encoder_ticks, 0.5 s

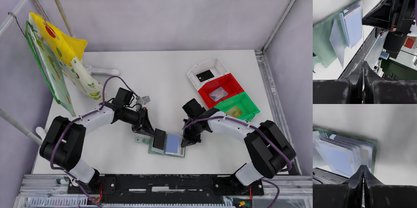R joints 36 90 47 -33 -16 46, 176 -86 25, 1 36 -93, -14 -92 -36, 0. L joints -25 93 49 -21 56 -29, 200 47 97, -13 -85 -51, -8 -50 86, 0. Camera -134 2 972, 48 3 -88, 1 -100 -3
2462,3075,2583,1669,1869,2574,0,1768,3108,2601,1812,2681,1720,0

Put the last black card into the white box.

2457,3076,2581,1664,1890,2557,0,1770,3114,2620,1795,2678,1725,0
